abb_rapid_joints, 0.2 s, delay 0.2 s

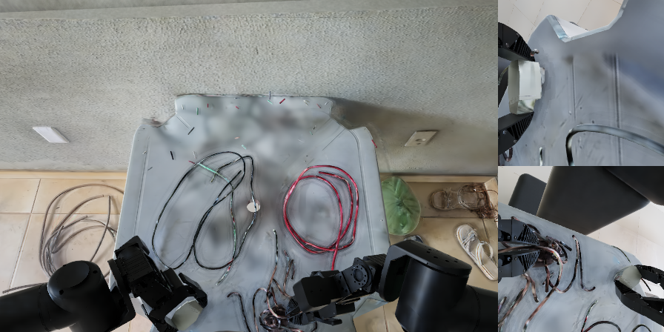R joints -36 -70 67 -150 -20 48 52, 157 -92 64, -30 50 -82, 94 29 -16, 6. L joints -33 72 -71 -142 168 -14 72, 153 139 22, -34 -31 -89, 65 -76 2, 66. Camera 156 17 848, 40 -1 -91, 0 -100 1
T_ROB_R: MoveAbsJ [-36.1,-70.2,66.8,-150.4,-19.8,48.3,52.0], vmax, fine, tool0;
T_ROB_R: g_MoveTo 6.5;
T_ROB_L: MoveAbsJ [-33.0,71.6,-70.5,-142.1,167.9,-13.7,71.5], vmax, fine, tool0;
T_ROB_L: g_MoveTo 66.5;

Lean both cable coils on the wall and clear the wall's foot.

T_ROB_R: MoveAbsJ [-36.1,-70.1,66.8,-150.4,-19.8,48.2,52.0], vmax, fine, tool0;
T_ROB_R: g_MoveTo 22.0;
T_ROB_L: MoveAbsJ [-33.1,71.9,-70.4,-141.8,168.5,-13.4,71.1], vmax, fine, tool0;
T_ROB_L: g_MoveTo 91.8;
